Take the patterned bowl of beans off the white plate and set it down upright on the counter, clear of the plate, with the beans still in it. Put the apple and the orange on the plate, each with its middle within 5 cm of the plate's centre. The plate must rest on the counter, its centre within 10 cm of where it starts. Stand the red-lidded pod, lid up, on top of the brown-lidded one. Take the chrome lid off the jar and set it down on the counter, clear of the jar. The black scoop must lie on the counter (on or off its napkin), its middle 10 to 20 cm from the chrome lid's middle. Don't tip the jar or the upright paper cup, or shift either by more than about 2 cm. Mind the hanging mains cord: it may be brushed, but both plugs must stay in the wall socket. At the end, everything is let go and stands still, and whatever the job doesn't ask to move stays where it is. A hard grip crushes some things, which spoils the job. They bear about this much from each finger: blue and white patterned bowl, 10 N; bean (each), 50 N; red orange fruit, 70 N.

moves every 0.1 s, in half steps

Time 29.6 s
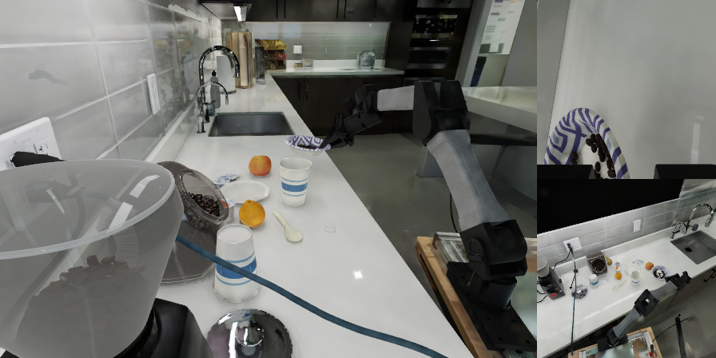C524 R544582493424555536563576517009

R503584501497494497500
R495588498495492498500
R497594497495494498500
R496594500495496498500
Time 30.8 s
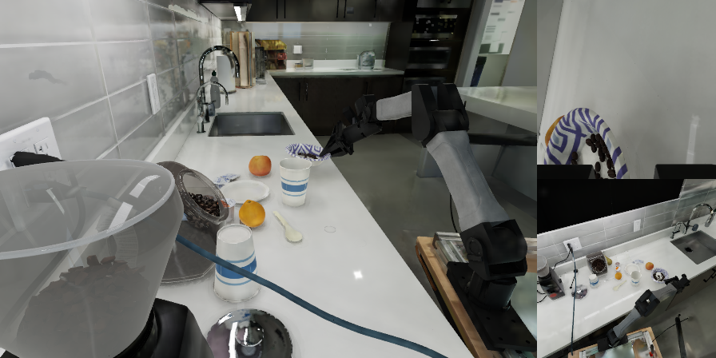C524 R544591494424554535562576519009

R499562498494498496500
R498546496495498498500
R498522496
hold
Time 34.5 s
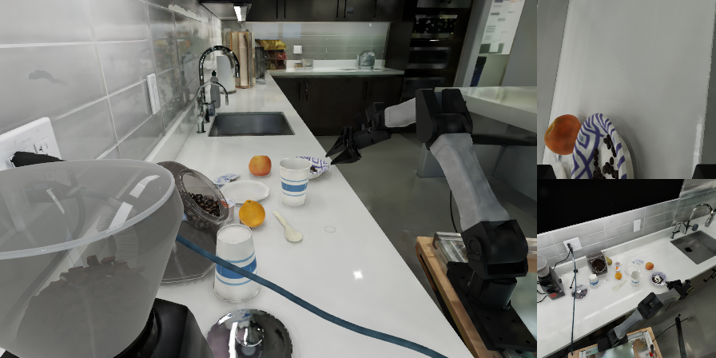C524 R552591495419547535555582518033

R511366451526484510540
R495362419530478498540
R480376391529472487527
R472400379526472480506
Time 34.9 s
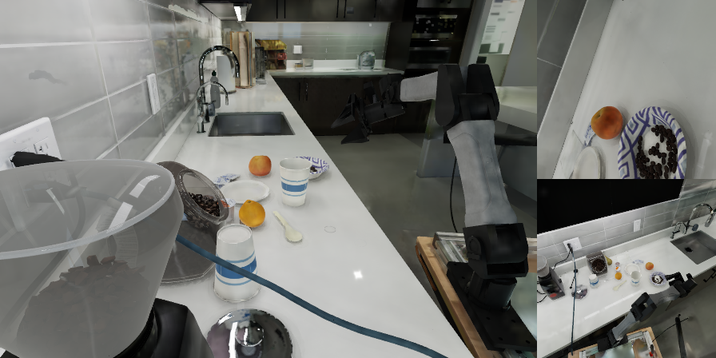C524 R553566485417542537554576537074

R459436369525470472500
R451464366522470466500
R440488371522472462500
R433498374525472458500
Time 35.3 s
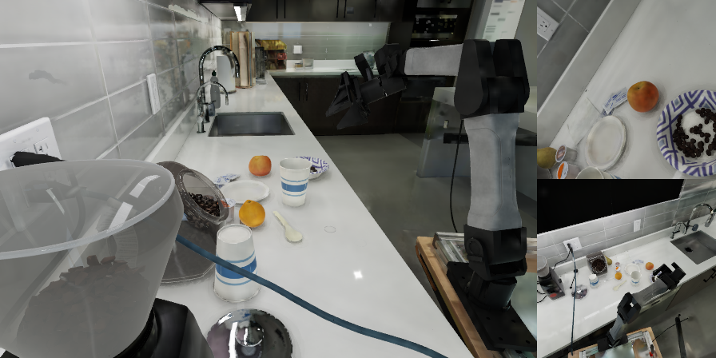C524 R544552464418548531556559558074

R429504380529474457500
R429506385531474458500
R429516389531478458500
R430524393530480458500
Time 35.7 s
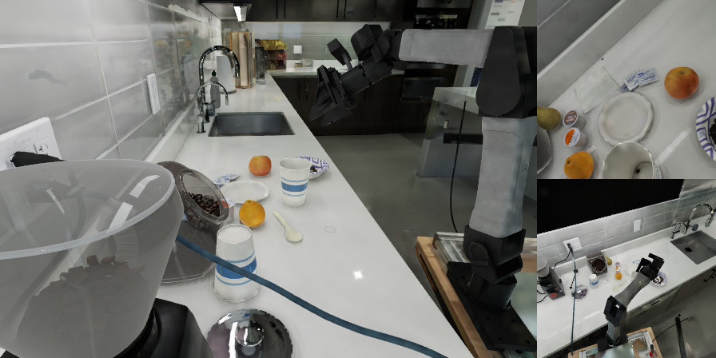C524 R529547442422557527553535577074

R431542399527486462500
R431554404523488463500
R430570411520494467500
R425574420521496473500
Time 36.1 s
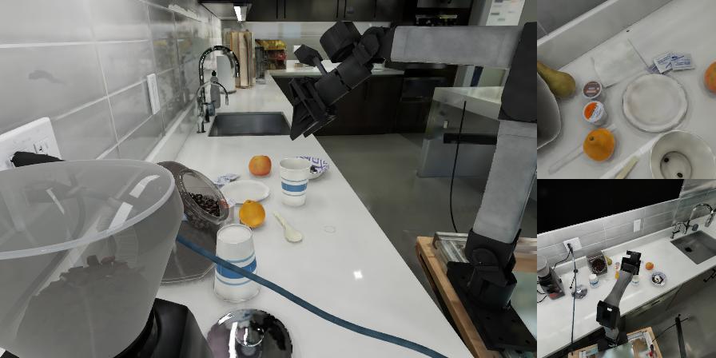C524 R516552421430566525546516587074

R421592426517498475500
R417604432514500476500
R429586453512504484500
R439574470510506487500
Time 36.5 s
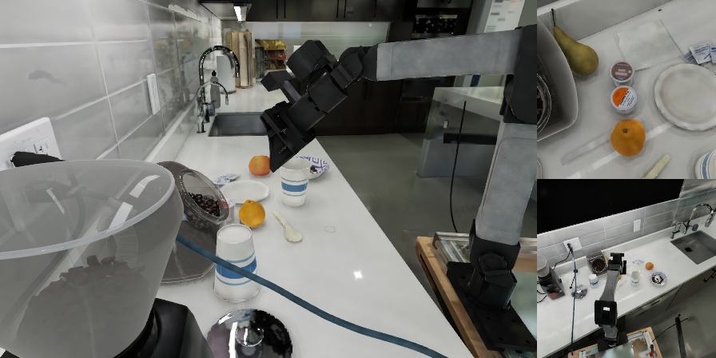C524 R505562405435572525539503592074

R463558497505510491500
R479544512502510495500
R486538517498510496500
R488538512496506495500
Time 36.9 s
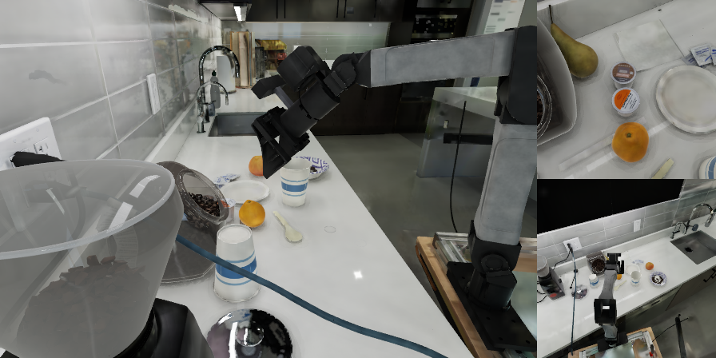C524 R503563405436571529541499591074

R488540508496504495500
R488540508496504495500
R490538507496504495500
R495526502497502497500
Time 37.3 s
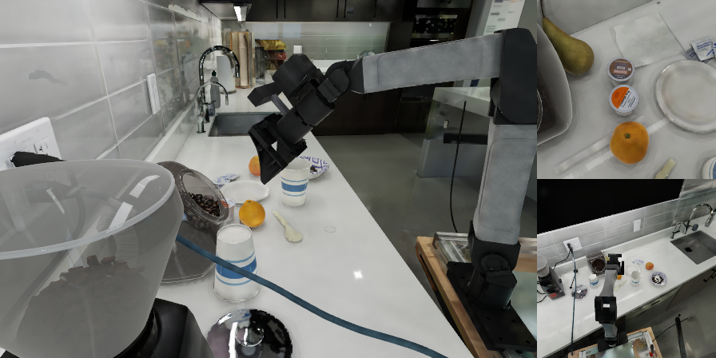C524 R501568405439573529543500590074

R496510502
hold
R498494501
R500496500
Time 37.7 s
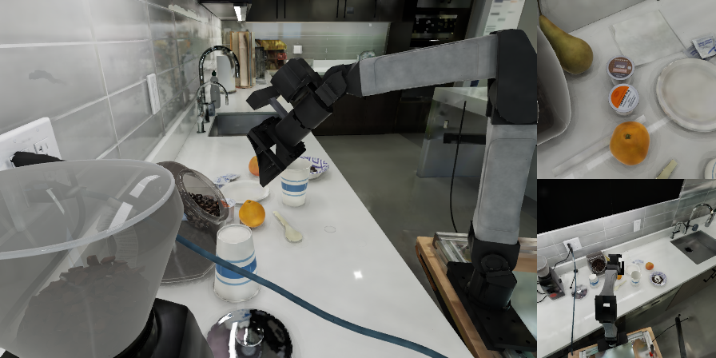C524 R501569406439573529543500590074

hold
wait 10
R492520506
R483540512
R468572521
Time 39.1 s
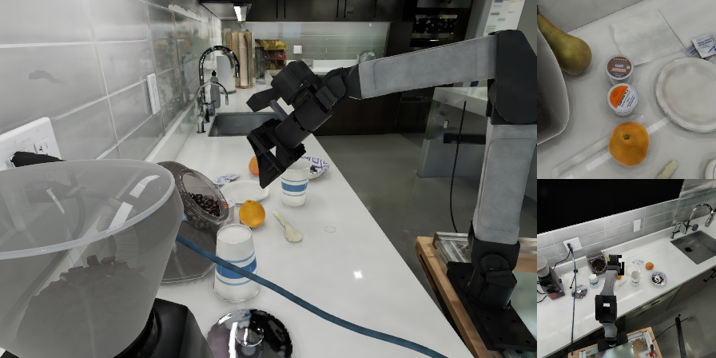C524 R501571406438573530544500590074

R454598529
R448606532
R449600529
R452560526
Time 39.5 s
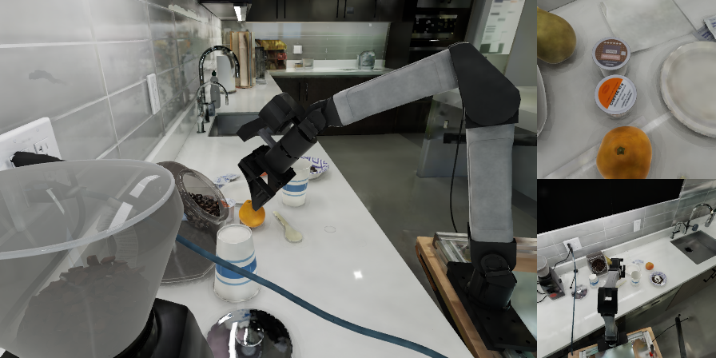C524 R497586409441576529545500590074

R453528523504498509500
R456512520504498509500
R458508519504498509500
R462516517502498505500
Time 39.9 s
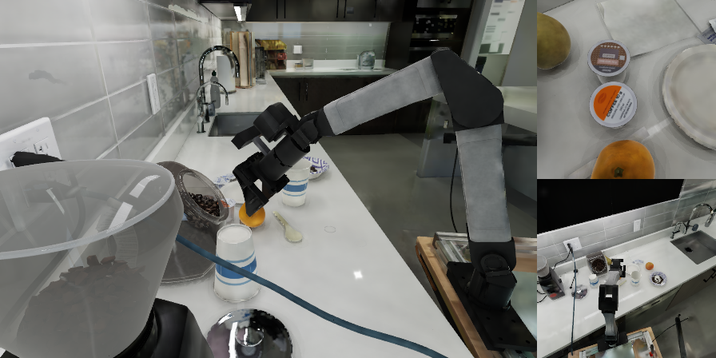C524 R493591412440574530545500589074

R465522515
R467526515
R469528514502498504500
R474520510
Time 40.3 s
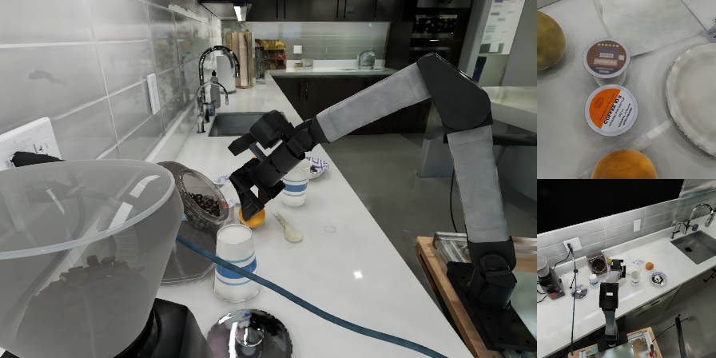C524 R490596413440574530545500589074

R477512508
R481502506
R481500506
R483500505
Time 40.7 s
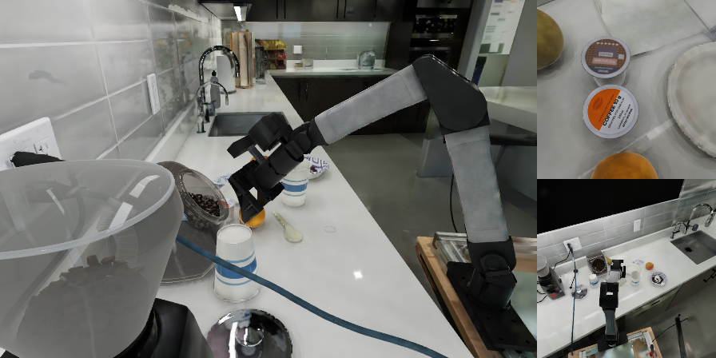C524 R490597413440574530545500589074

R483500505
R485500505
R488498503
R492496501
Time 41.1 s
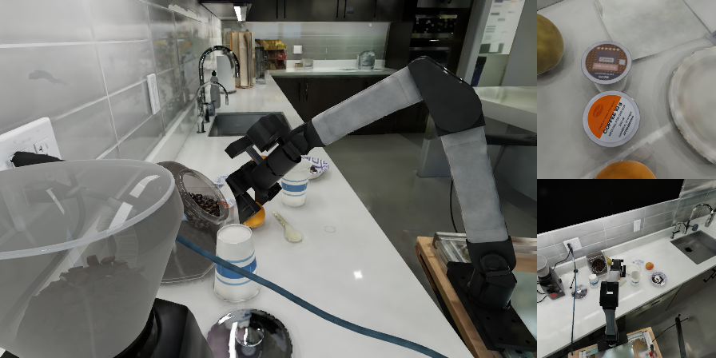C524 R488597414439574530544501590074

R496498502
hold
hold
R502504499
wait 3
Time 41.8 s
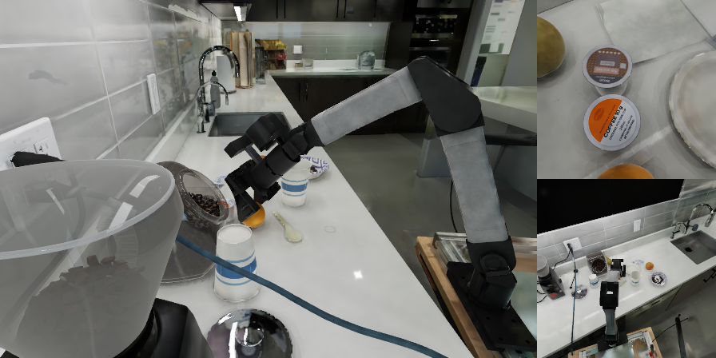C524 R488597414439573530544500590074

R502500499499500498460
R502500499499500498460
R502502499499500498460
R504502498499500498460
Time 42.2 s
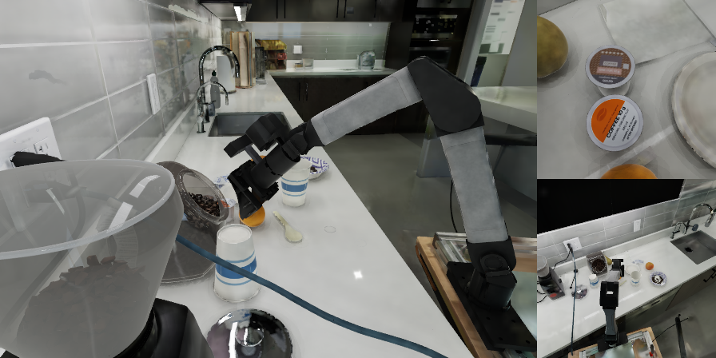C524 R487597414438573529543501590050

R504500500501500497460
R504500500501500497460
hold
hold
hold
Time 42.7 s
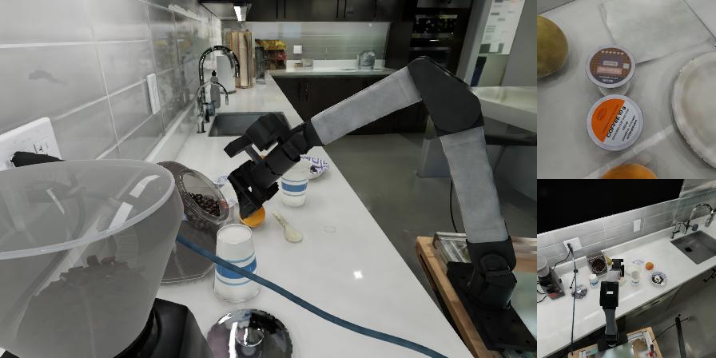C524 R487596414438573529543501590050

hold
R502440499503502507490
R502380499507502515490
R500370524506506513490
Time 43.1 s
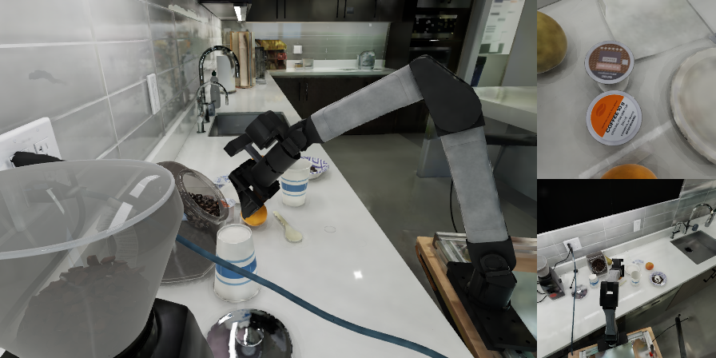C524 R489594413440575528543500590050

R493364549507508515490
R481376596510516517490
R484406626508520514490
R480452642505522511490
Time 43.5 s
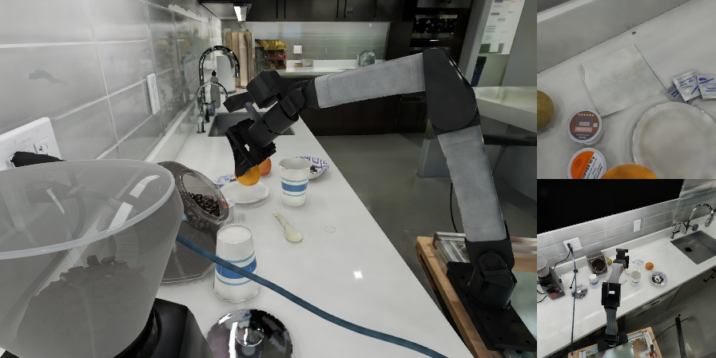C524 R484573429435566538551500586050

R479492645502522505490
R481524633499520503490
R477528626502520504490
R481522594502514505490
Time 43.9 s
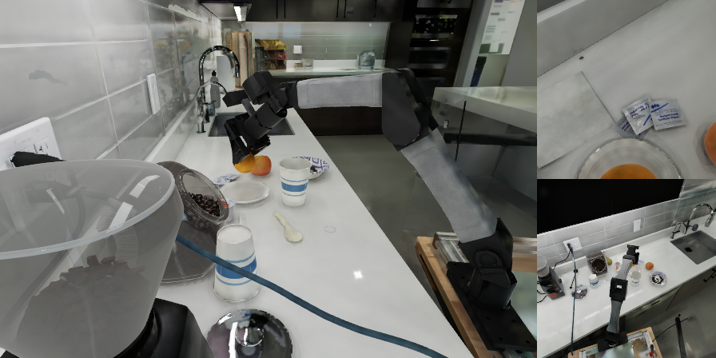C524 R480577453440565546561499579050

R482514567503512507490
R489518534501506508490
R490522517501504506490
R490518511502502510490
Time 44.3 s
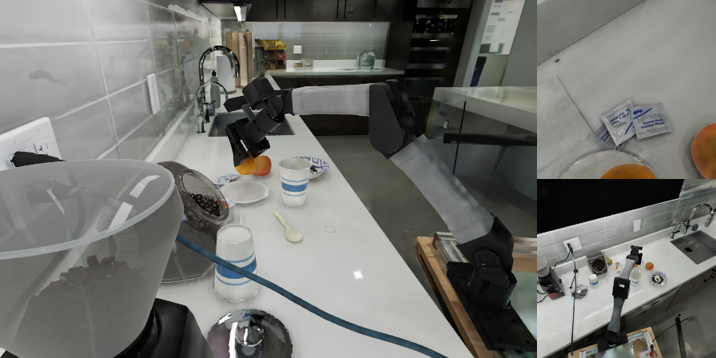C524 R481582459442566548563499577050

R488520508505502511490
R487530506502502510490
R486526504502502510490
R484516509505502511490
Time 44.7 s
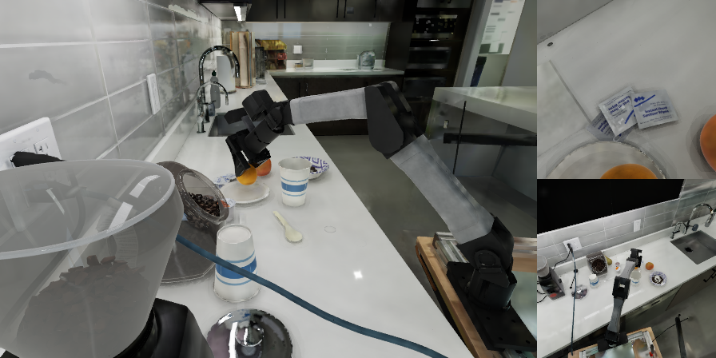C524 R481590458444568547563499577050

R483522510505502511490
R485530507502502510490
R487536506501502508490
R487526506501502508490
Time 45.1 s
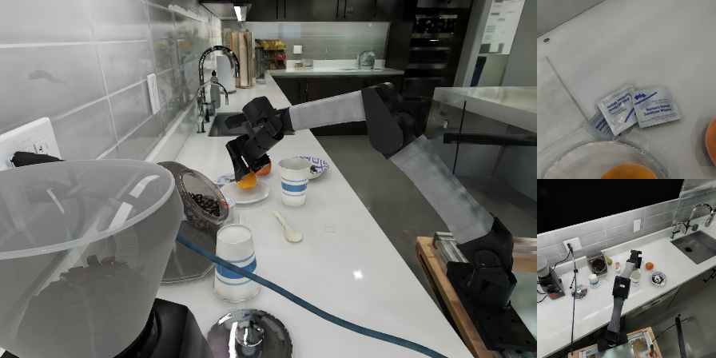C524 R481594459443567548563499577050

R487516506501502508490
R487506506501502508490
R487498506502502510490
R487498506502502510490
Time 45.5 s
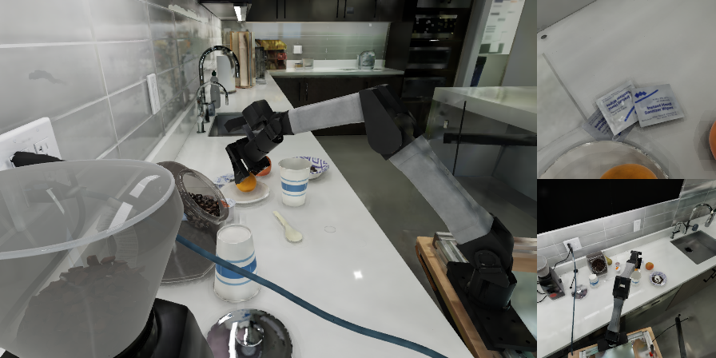C524 R481595459443567548564499577050

R491500504501500508490
R494498501
R496496500
R496496500
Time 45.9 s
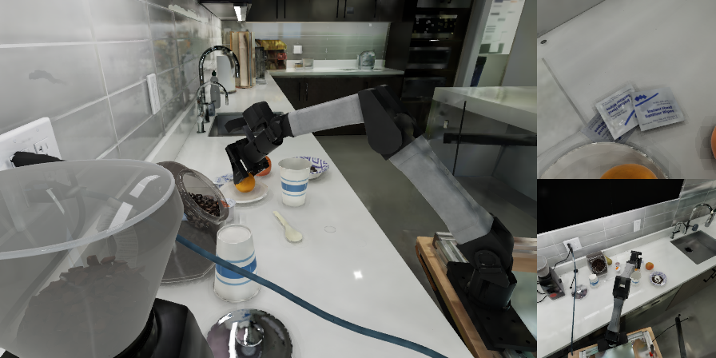C524 R480596460442565549564500577050

R497496499
R499496498
hold
hold
hold
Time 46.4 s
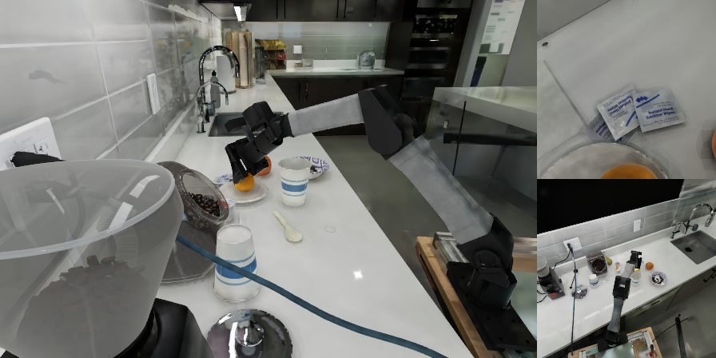C524 R479596460441565549564500577050

R501498497499500498525
R502498499499500498525
R502498499499500498524
hold
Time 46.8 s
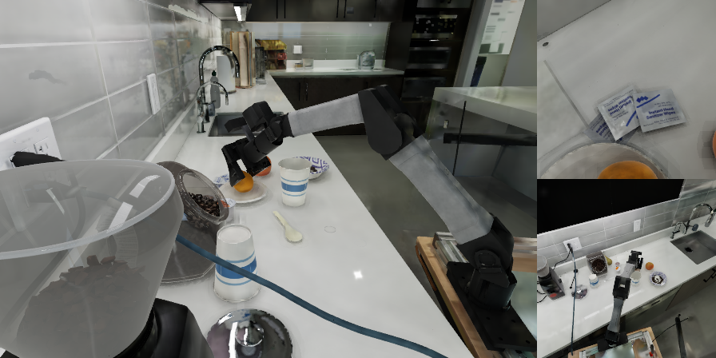C524 R479596460441565549564501577074

hold
hold
hold
hold
hold
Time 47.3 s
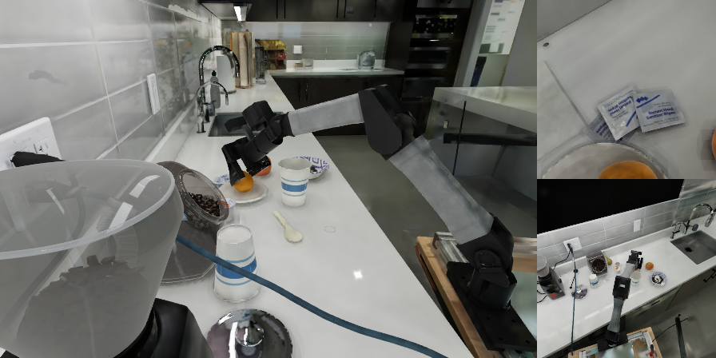C524 R479595459441565549564501577074

hold
R502504499
R502504499
hold
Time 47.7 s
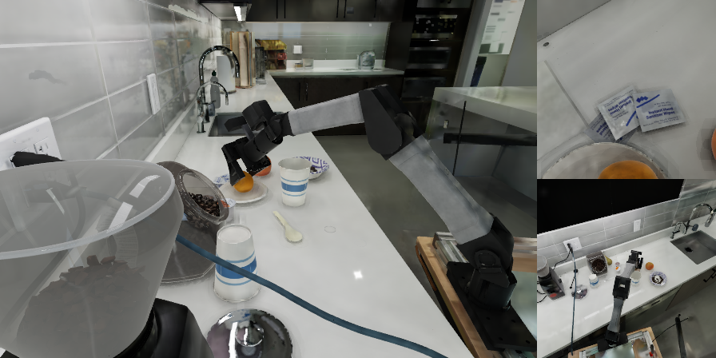C524 R479595459441565548564501577074

hold
R497452503504500505500
R494400505509500509500
R511374504509498511500
R531364501512496512500
